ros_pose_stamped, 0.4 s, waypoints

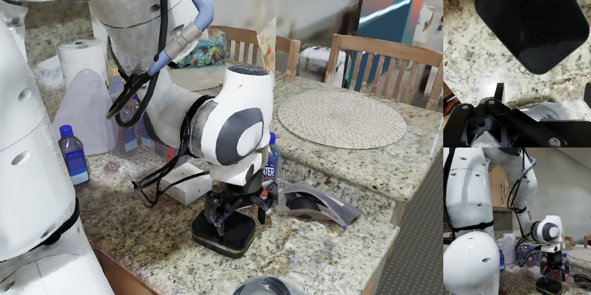R 410 43 98, -1 1 -100, 85 -53 -1, 88. Camera -96 -276 659, 69 50 -52, 59 -81 0
pose: {position: {x: 0.4097, y: 0.0433, z: 0.0983}, orientation: {x: -0.876, y: -0.483, z: 0.003, w: 0.006}}
gripper: {position: 0.0876}

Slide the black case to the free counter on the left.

pose: {position: {x: 0.4143, y: 0.0437, z: 0.0843}, orientation: {x: -0.878, y: -0.478, z: 0.000, w: -0.001}}
